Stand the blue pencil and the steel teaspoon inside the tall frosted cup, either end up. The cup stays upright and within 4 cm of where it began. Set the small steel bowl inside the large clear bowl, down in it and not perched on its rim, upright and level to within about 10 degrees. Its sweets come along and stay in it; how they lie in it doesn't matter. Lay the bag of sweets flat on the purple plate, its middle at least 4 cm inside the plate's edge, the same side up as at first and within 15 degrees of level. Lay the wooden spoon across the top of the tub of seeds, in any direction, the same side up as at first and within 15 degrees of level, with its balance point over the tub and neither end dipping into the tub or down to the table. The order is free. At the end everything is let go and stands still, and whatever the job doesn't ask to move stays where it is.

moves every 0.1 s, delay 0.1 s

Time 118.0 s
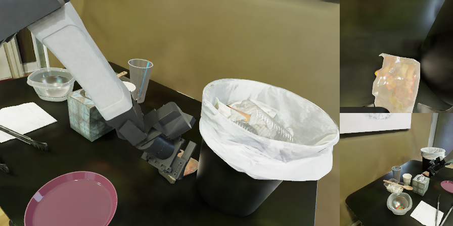C532 R518618355550571549578487439075

R498501500
hold
hold
hold
R499500499500500500466
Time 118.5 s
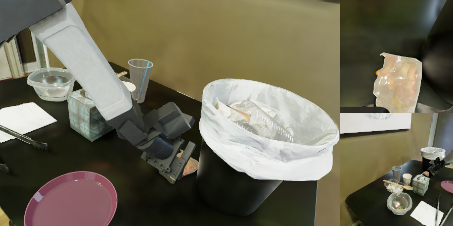C532 R518619355550571549578487439075

R499500499500500500466
R500500499500500500481
R500500499500500500483
R500500499500500500483
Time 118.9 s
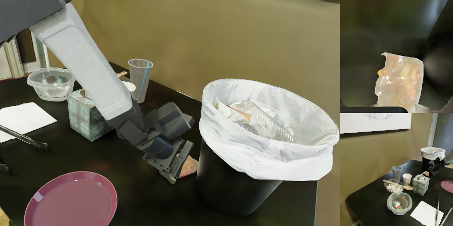C532 R518619355549571549579487439058

R500500499500500500483
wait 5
R497496499
R494493499
R487485497
R480477495
R474470492
R476463490501499497490
R479462488501498496490
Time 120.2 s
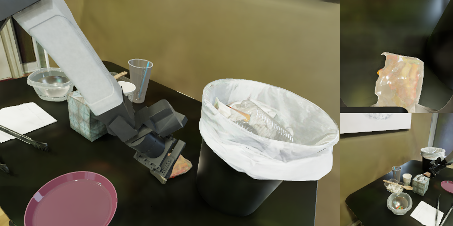C532 R509616353546574549579490440058

R482466486501498495490
R488474489501497495490
R490481493501497496490
R494485497501497497490
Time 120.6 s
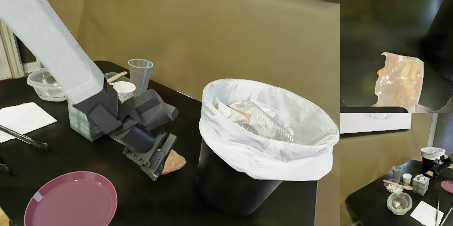C532 R504610349548574548579489439058

R497485499502497497490
R500484500502497496490
R500484500502498496490
R500484501502498496490
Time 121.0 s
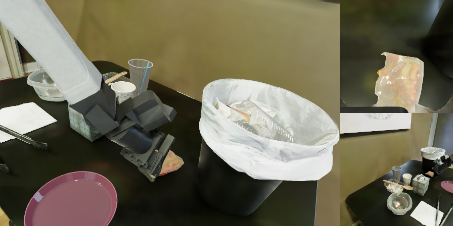C532 R503610348547574549579489440058

R500484501502498496490
R502486501501498496490
R501492500
hold
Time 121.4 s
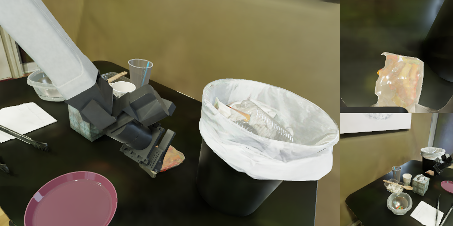C532 R504606349549571551580487441058

R499502500
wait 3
R497500497
R493499494
R483496486500499501490
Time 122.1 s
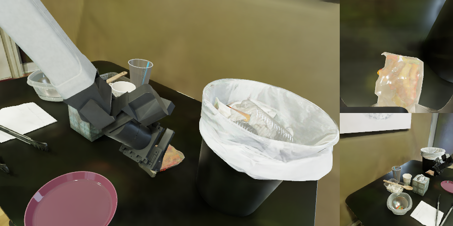C532 R502607348548572550580488442058

R476491479
R464488471
R455489466
R445494462
